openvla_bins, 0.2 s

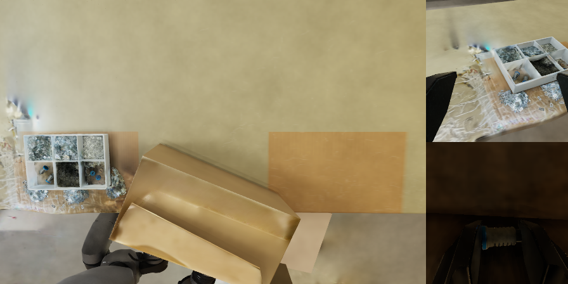R 68 128 954, 32 -85 41, 94 34 -1, 29. L -633 276 782, 36 -92 16, 93 36 -1, 82. Camera 950, -4 11 -99

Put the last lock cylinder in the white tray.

128 128 128 128 129 128 0 128 128 128 128 128 128 255
